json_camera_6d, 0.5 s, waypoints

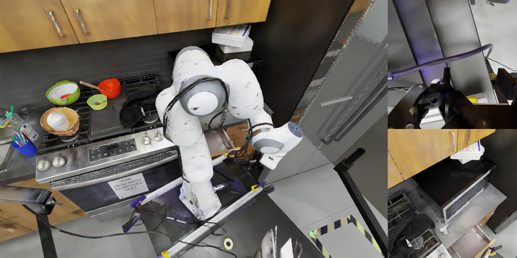R 304 205 939, -20 59 78, 96 -4 27, 62. Camera 1039, 0 -68 -74
{"arm": {"position": [0.304, 0.205, 0.939], "rotation": [-0.190, -0.805, 0.563, 0.962, -0.036, 0.272], "gripper": 0.062}}

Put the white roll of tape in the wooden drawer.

{"arm": {"position": [0.346, 0.301, 0.809], "rotation": [-0.509, -0.456, 0.730, 0.849, -0.126, 0.514], "gripper": 0.062}}
